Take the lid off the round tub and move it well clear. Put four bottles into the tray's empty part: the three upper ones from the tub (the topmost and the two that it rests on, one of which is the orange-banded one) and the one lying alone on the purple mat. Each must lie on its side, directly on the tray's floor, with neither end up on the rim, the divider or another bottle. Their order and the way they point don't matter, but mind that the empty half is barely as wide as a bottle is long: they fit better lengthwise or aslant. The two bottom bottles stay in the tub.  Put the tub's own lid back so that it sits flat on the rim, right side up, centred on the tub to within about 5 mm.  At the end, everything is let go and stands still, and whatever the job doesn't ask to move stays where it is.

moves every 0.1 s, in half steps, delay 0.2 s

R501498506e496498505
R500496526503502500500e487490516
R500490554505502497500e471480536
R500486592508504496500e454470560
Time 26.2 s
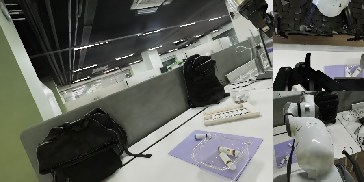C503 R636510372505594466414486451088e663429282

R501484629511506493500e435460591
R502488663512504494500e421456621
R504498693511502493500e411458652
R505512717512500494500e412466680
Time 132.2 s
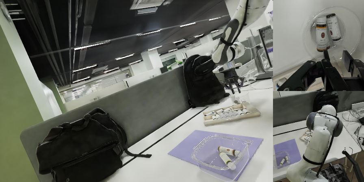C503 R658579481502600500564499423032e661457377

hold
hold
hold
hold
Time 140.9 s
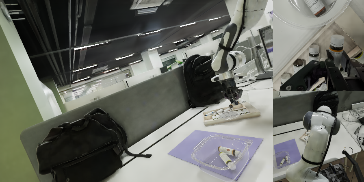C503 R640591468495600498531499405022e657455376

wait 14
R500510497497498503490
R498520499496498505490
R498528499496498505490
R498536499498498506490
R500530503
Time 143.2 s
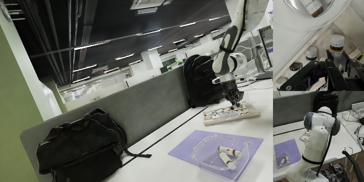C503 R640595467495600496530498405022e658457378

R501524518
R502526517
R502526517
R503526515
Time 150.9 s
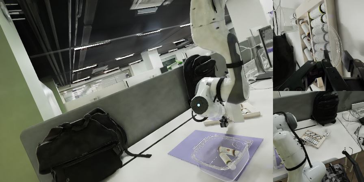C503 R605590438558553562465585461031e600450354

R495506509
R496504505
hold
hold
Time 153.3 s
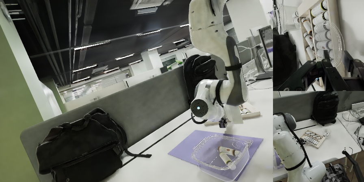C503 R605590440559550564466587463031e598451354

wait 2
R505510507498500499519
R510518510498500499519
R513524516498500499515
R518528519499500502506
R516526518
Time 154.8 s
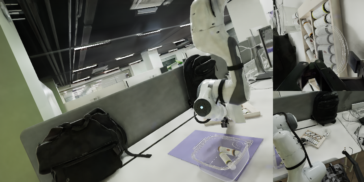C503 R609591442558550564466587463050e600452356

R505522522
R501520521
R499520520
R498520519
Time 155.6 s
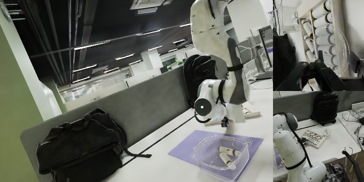C503 R610593444558551564466586463050e600453357

hold
hold
R500496497
R500494497
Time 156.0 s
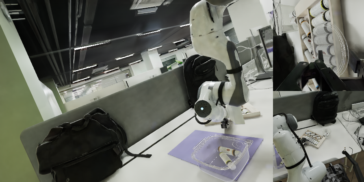C503 R610595445558551564465586463050e599455358

R501496496
R501496496
R501496496
R501496496
R501496496
R501496496
R501496496
R501496496
R501496496
R501496496
R500496497
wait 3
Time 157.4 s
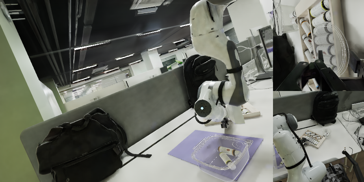C503 R610594445558551563465586463050e599455358

hold
hold
R500490500500500497460
R500478500500500497460
R500466500500500497460
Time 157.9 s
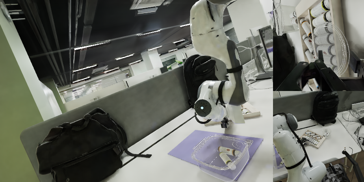C503 R610594445558551563465586463048e599454358

R502456501500500497464
R504450501498500496473
R507448501498500496482
R508456499497500495491
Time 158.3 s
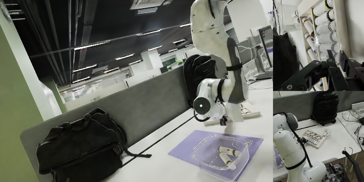C503 R609591445558551564464586464013e600452357

R507470495495500496493
R508482493497500495495
R509488495497502495495
R508486496497502495495
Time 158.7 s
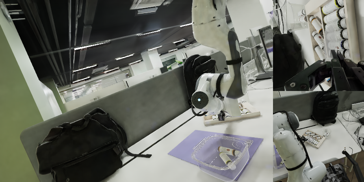C503 R609584446557551565464586464005e603448355

R506482499497502495495
R510458503497502495495
R513436506497502495496
R538430523503514487496
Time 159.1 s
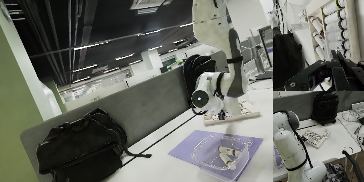C503 R609583445557551565464586464005e604447354

R561434539508526481496
R559456535506526479496
R562476544506528479495
R564490554506528479496
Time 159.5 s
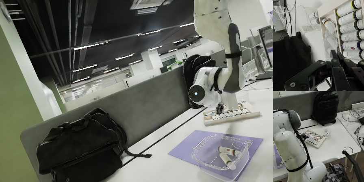C503 R613574449562547563465588469005e606444352

R568498562508528478495
R572510570505524481495
R572516576504520483495
R563518569501518486495
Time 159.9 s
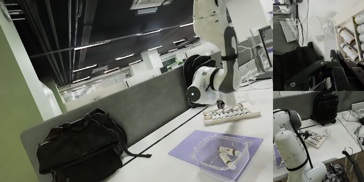C503 R622570454571539558468592477005e606446355

R565516570501516486496
R566516571501516486495
R565516570501514486496
R561518567502514488495
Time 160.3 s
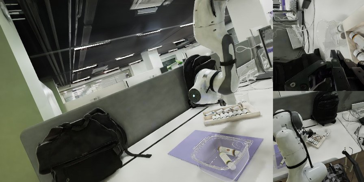C503 R633571463577534554471594482005e606452361

R543518552500510490496
R535518546499508492495
R529516541498508490495
R522514536498506490496
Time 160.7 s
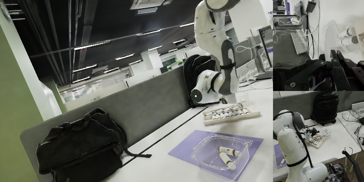C503 R641572471580531551472595486005e607457366

R524514534496506492496
R522514530498506493495
R520514529498506493495
R516514525498506493496
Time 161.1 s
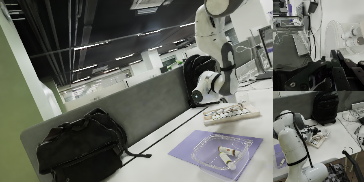C503 R645572474582529550474596487005e607459369

R514514524497506495495
R512514523495506493495
R514514521495506493496
R512514520495506493496
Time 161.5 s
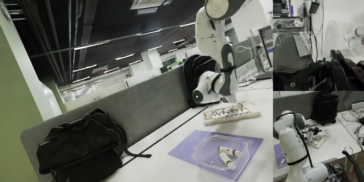C503 R647572477582528549474596488005e607461370

R512514517497506495496
R509514515497506495496
R507514511497506495495
R504514508497506495496
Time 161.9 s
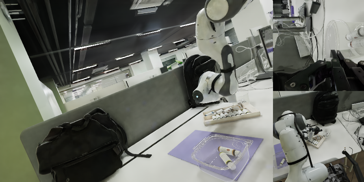C503 R649572478583527549475596488005e608462371

R504514508495504496495
R502514507495506496496
R502512507495506496495
R502512507497504495496
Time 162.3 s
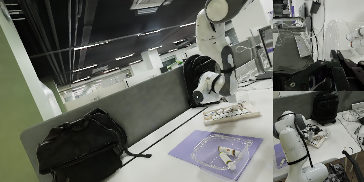C503 R649573479583527549475596488005e608463372

R502508507
R502504504
hold
hold
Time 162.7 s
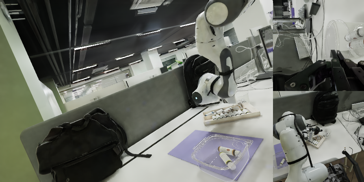C503 R649574480584527547477596487005e607465373

R500494497
R500496497
R501496496
R499496494
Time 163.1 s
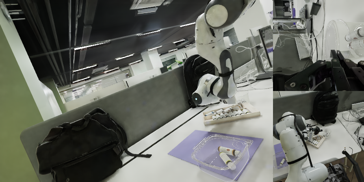C503 R649574480585526547477597487005e607466373

R499496494
R499496494
R499496494
R499496494
R499496494
R499498494
R499498494
R498498496
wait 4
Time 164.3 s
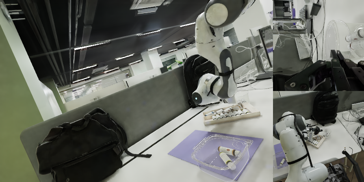C503 R649574480585526547477597487005e607465373

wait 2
R503510503
R506518502
R505518504
R505524504
R505528507
R504528508
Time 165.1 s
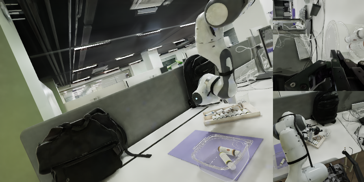C503 R650574479585526546477597487005e607465373

R504530508
R502530510
R501530511
R500530513
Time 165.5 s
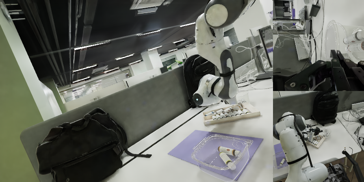C503 R650576478585526546478597486005e606466373

R499528514
R497528516
R496524517
R496522517
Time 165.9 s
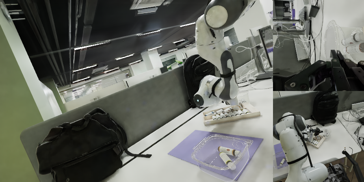C503 R651577478585526546478597486005e606467373

R495522519
R495522519
R496520517
R500518513
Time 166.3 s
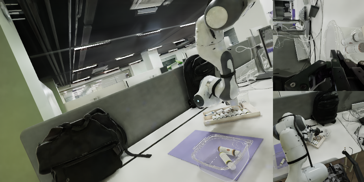C503 R650578478585526546478597486005e606467373

R501512508
R503506505
R503506500
R503506497
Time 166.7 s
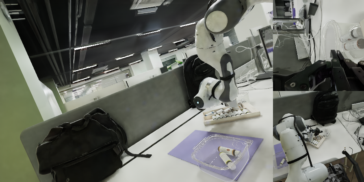C503 R650579480585525547478597488005e606470374

R501506496
R501506496499500502540
R501506496499500502540
R501504496499500502540
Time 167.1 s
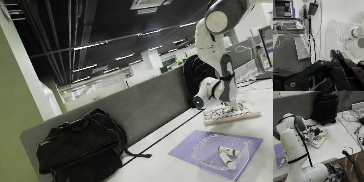C503 R650580480585526547478597488006e606470375

R501492498500500500540
R497486500501500498535
R497486500501500498526
R487486494501500498516
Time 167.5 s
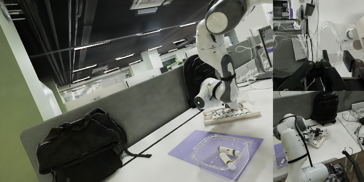C503 R651582480584527546476596487039e606471375

R478486490501500498507
R468486482
R466488478
R475488477
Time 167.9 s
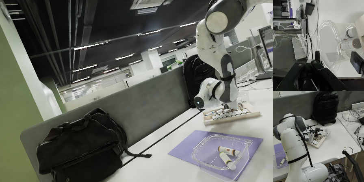C503 R649582480584528547476596487060e606470375

R483488476
R490488474
R497488475463494476500
R499488476425482453500
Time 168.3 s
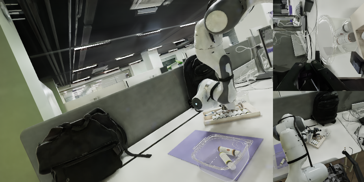C503 R645582479583528549476596487060e605470374

R502486478393472435500
R502486481378466428500
R505486484371464424500
R507486485368464425500
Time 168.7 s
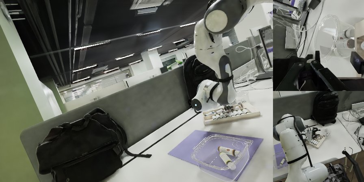C503 R644582478583527549498589454060e605470374

R508486486366464424500
R509486489366464424500
R508492491404474444500
R505496494442484464500
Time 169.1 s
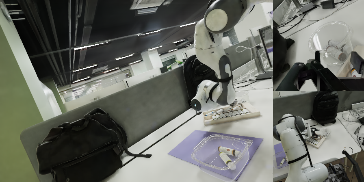C503 R644582477584527548536538415060e605470375

R504500495472492480500
R504502495486498489500
R505504494492500491500
R507504495493500492500
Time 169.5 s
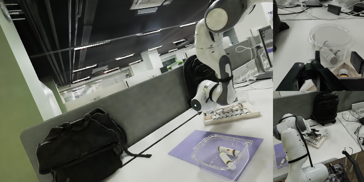C503 R644583477584527547548505412060e606470375

R507504495493500492500
R508502496495502493500
R508500496495502493500
R507500498495502493500
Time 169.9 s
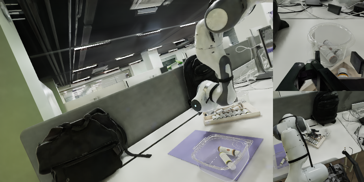C503 R643583477584527547549503413060e606470375

R505498497495502493500
R504500498497500495500
hold
hold
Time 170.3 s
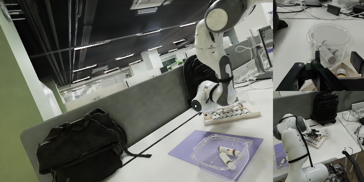C503 R644583476584527547548501412060e606470375

hold
hold
R499498504
hold
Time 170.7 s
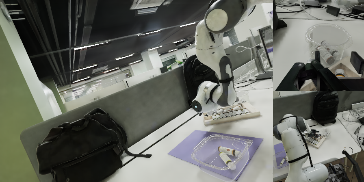C503 R644583476585526546548499412060e606471375

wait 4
R509502505
R518502509
R523502513
R526502516
